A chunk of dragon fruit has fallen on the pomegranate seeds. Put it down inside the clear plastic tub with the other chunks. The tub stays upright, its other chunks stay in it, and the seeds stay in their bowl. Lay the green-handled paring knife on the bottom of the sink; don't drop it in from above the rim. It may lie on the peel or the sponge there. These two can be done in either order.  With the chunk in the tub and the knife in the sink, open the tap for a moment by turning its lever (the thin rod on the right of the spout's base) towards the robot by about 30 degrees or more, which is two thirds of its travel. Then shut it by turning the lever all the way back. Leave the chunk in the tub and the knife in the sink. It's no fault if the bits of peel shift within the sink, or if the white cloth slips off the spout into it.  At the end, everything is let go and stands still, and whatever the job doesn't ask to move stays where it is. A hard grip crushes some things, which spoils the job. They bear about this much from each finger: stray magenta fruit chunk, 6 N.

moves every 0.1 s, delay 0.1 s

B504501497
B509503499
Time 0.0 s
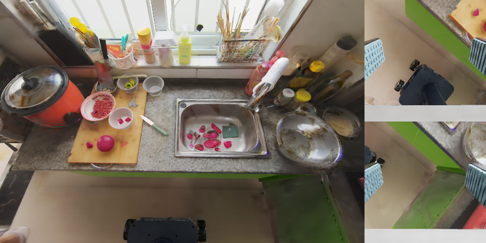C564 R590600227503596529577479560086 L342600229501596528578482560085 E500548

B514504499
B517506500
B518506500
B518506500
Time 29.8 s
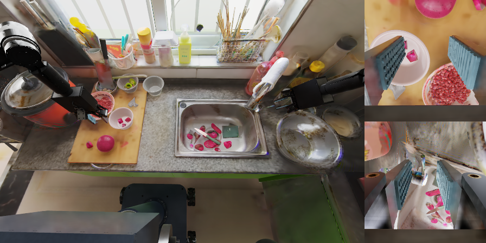C564 R611652342491594532523534409029 L407650318500600500400500491048 E500548

hold
hold
R500505503500500500484
R501510505500500501484
R500512505500500501488
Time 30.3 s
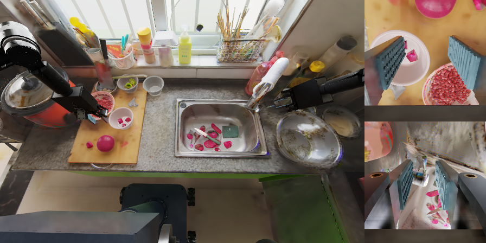C564 R612653343490594533523534409009 L407650318500600500400500491048 E500548

R499512505
R499512505
R499512505
R499513504
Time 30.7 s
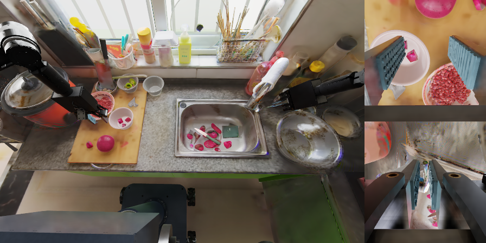C564 R612657345490594533523534409010 L407650318500600500400500491048 E500548

R499513504
R499511503
R499508503
R499505498499507502500
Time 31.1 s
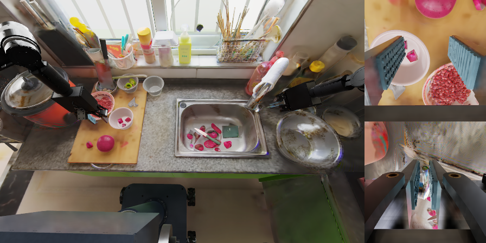C564 R612662346490594533523534409010 L407650318500600500400500491048 E500548

R499502493499514504500
R499501491499515505500
R499501491498516506500
R499502492498516506500
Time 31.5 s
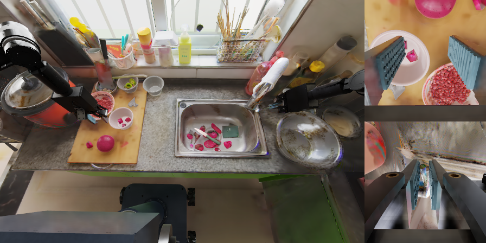C564 R611663344490594534498534406010 L407650318500600500400500491048 E500548

R498502492498516505500
R499501495499509503500
R499502496499508503500
R498502494499512504500
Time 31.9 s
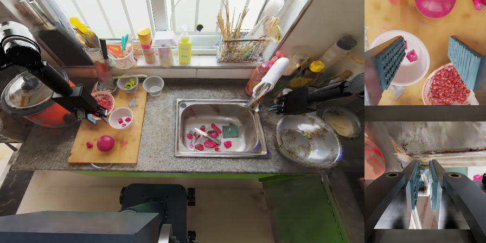C564 R610663342490594534479531407010 L407650318500600500400500491048 E500548

R499502494499511504500
R499502495499510504500
R498502496499510503500
R498501496499509503500
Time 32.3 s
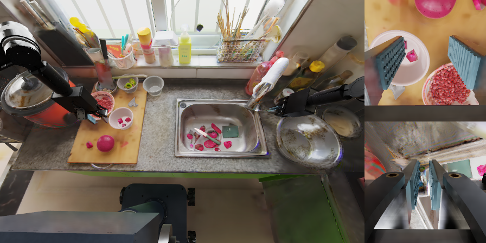C564 R609664340491594534462528412010 L407650318500600500400500491048 E500548

R498501497499507503500
R499502497499507503500
R498502497499507502500
R498502497499506502500
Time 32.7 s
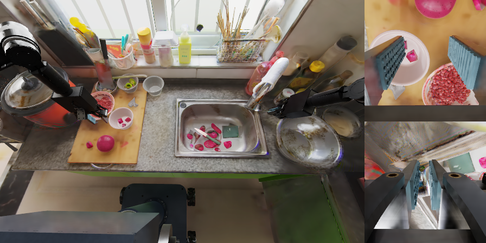C564 R609664339491594534451525416010 L407650318500600500400500491048 E500548

R499501498499505502500
R499501498500505502500
R499501498500505502500
R500501498499503501500
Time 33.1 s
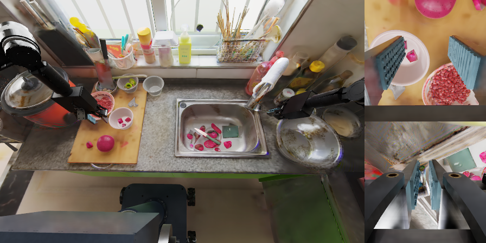C564 R608665338490594534444523420010 L407650318500600500400500491048 E500548

R499501499499503501500
R499501498500505501500
R498502498500505501500
R499502498499504502500
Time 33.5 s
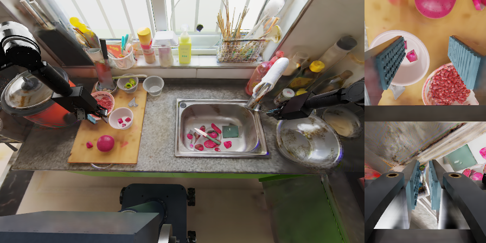C564 R608665337491594534440522423010 L407650318500600500400500491048 E500548

R499502498499504502500
R499501498500505502500
R498501498500505502500
R499501498499503501500
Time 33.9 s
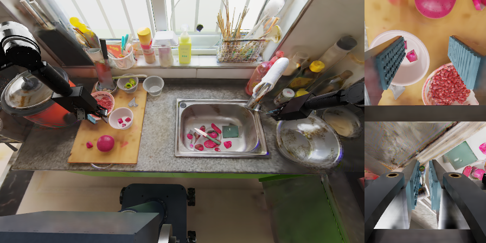C564 R607666336490594534433519428010 L407650318500600500400500491048 E500548

hold
hold
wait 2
R502499503501492497500
R504497506502485495500
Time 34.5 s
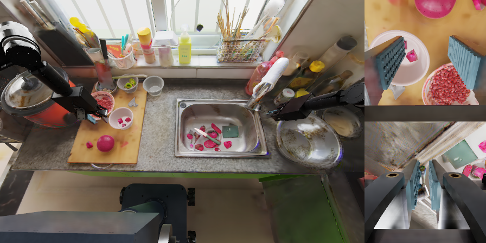C564 R607666336490594533437520425010 L407650318500600500400500491048 E500548

R504497507502484494500
R504497507502483494500
R503497507502482494500
R503497507502483494500
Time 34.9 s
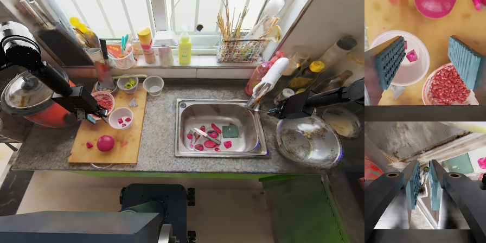C564 R609665339490594533458526413010 L407650318500600500400500491048 E500548

R503498508502483494500
R503498508502482494500
R502498508502483494500
R502498508502484494500
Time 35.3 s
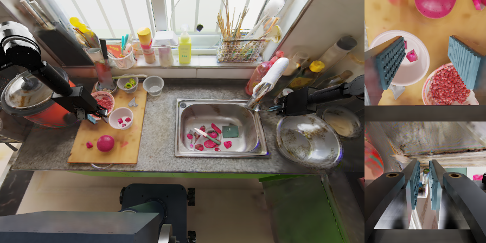C564 R611664342490594533485532406010 L407650318500600500400500491048 E500548

R501499509501484494500
R501499509501484495500
R501499509502484495500
R501500508502485495500
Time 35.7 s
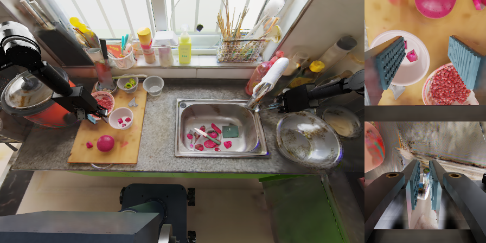C564 R611663345490594533512534407011 L407650318500600500400500491048 E500548

R500500507501489496500
R499500506501492497500
R499500505501493497500
R500500504500493498500
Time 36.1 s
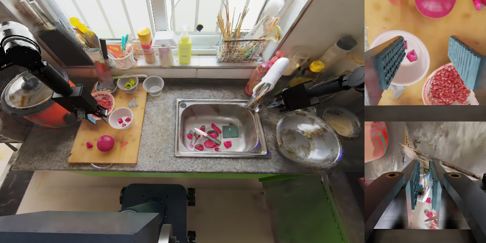C564 R612663347490594533529534410011 L407650318500600500400500491048 E500548

R500500503500496499519
R500500501500500500519
R500500500500500500514
hold
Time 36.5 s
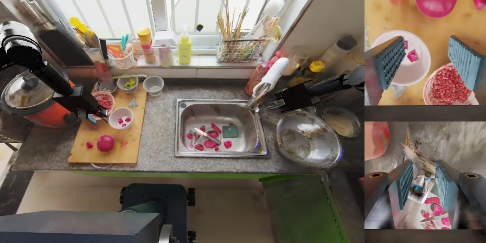C564 R612663348490594532533534412028 L408650318500600500400500491048 E500548

R501487495
R502475491
R504464488501500500513
R506457486501500500513
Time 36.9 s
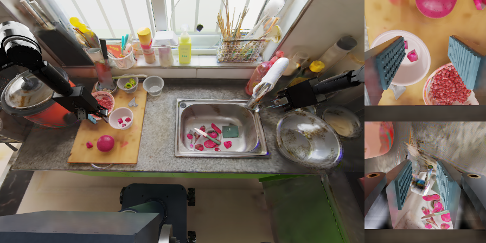C564 R612654345490594533534534412031 L408650318500600500400500491048 E500548

R505463488500500500519
R504472491500500500513
R502485495500500500509
R501496499
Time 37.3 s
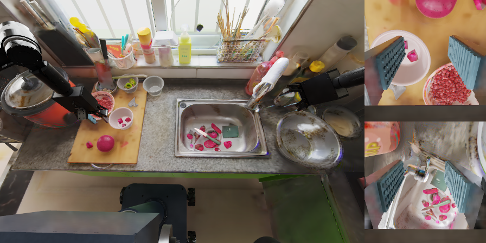C564 R614642341490594533534535412048 L408650318500600500400500491048 E500548

hold
hold
hold
hold
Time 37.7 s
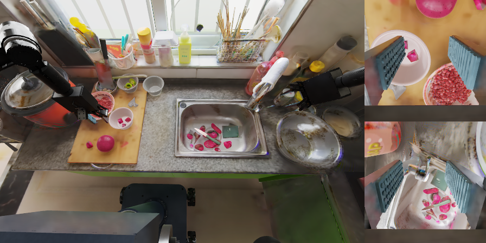C564 R614641341490594533534535412048 L408650318500600500400500491048 E500548

hold
hold
hold
hold
